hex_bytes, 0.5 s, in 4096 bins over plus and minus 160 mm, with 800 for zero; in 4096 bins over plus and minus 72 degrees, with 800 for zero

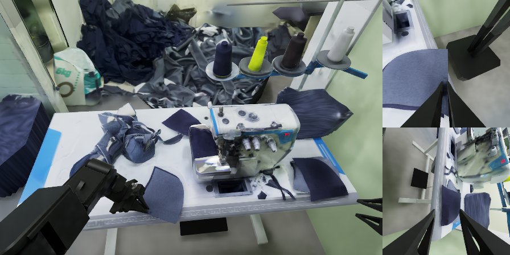R 563 657 275, -68 48 55, -11 -81 57, 47. L -114 699 278, 71 68 -20, -26 -1 -97, 8. Camera 739, 4 74 67, 100 -5 0

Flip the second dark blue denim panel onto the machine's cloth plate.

80080080080080080085EA727C95B88257EC7CEFFF
